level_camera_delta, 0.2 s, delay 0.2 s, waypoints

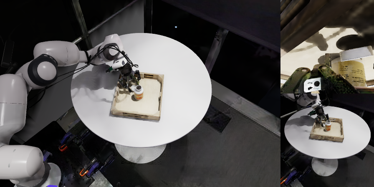R -36 992 686, 38 75 -54, 83 -1 56, 60. Camera 1017, 0 84 55, 100 0 0

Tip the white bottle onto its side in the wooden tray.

R492469508512500509527
